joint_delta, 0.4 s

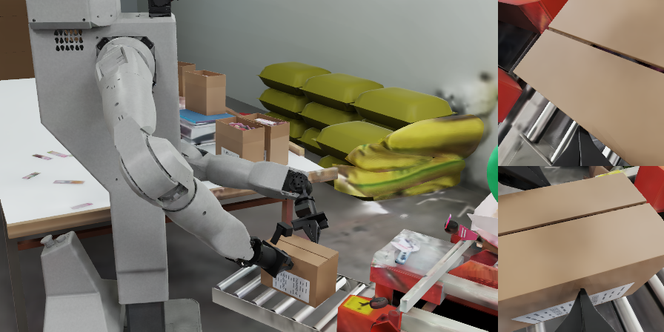R joints -32 -79 89 111 -66 15 -14, 423 -311 9, 74 40 -54, 45 -89 -5, 0. L joints 17 2 -39 -77 -34 4 58, 520 -222 14, 7 -78 -63, -92 18 -34, 0. Camera 118 -1744 839, 12 93 -34, 99 -13 0

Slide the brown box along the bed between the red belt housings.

R466498471461479506585500 L553458466560531498486500
